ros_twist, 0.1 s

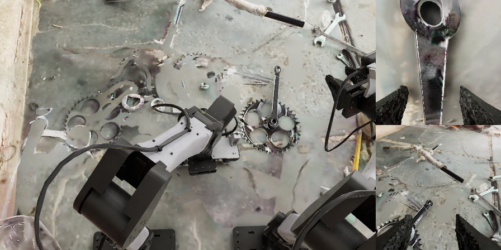R 340 -313 211, 85 37 -38, 39 -92 -1, 50. L 209 3 16, -1 0 -100, -99 -11 1, 59. Camera -12 27 865, 35 0 -94, -3 -100 -2

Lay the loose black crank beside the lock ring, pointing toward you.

right_twist: {linear: {x: 0.000, y: 0.000, z: 0.000}, angular: {x: 0.00, y: 0.00, z: 0.00}}
right_gripper: {position: 0.050}
left_twist: {linear: {x: 0.000, y: 0.000, z: 0.000}, angular: {x: 0.00, y: 0.00, z: 0.00}}
left_gripper: {position: 0.058}
